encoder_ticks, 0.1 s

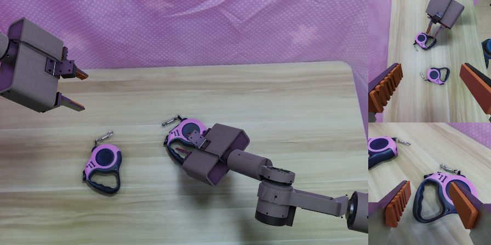R joints -12 72 -93 -135 -41 -144, 466 -3 93, 47 60 -65, 79 -61 1, 40. L joints 151 -107 -33 -121 -118 -89, 476 202 348, 0 -56 -83, -100 1 0, 61. Camera 86 4 1069, 41 0 -91, 0 -100 0
1906,2866,991,510,1578,413,40,3765,829,1676,674,706,1031,61

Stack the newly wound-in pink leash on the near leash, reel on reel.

1865,2873,991,444,1589,447,38,3765,829,1676,674,706,1031,62
